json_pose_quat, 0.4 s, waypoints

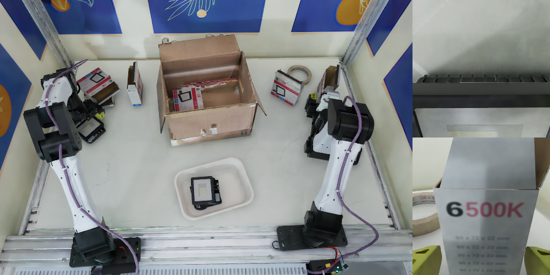R 490 -466 46, 93 -36 -6, -36 -93 0, 57. L 446 413 15, -2 -3 -100, 75 -66 1, 93. Camera -175 18 942, 51 -3 -86, -7 -100 -1
{"right": {"position": [0.490, -0.466, 0.046], "rotation": [0.125, 0.718, -0.131, 0.672], "gripper": 0.057}, "left": {"position": [0.446, 0.413, 0.015], "rotation": [0.011, 0.910, 0.413, -0.015], "gripper": 0.093}}

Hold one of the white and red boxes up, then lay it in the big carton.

{"right": {"position": [0.490, -0.467, 0.045], "gripper": 0.027}, "left": {"position": [0.453, 0.437, 0.016], "rotation": [0.010, 0.910, 0.413, -0.021]}}
